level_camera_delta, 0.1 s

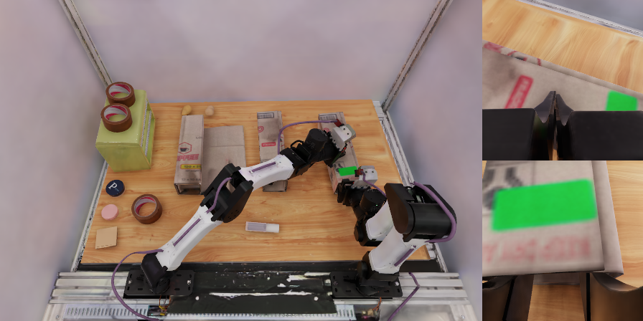R 354 917 497, -3 31 95, 100 0 3, 44. L 338 839 584, 89 26 38, 39 1 -92, 0. Camera 951, -2 83 55, 100 2 0

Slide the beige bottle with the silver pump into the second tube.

R500513490492501500499 L501499496499501497500
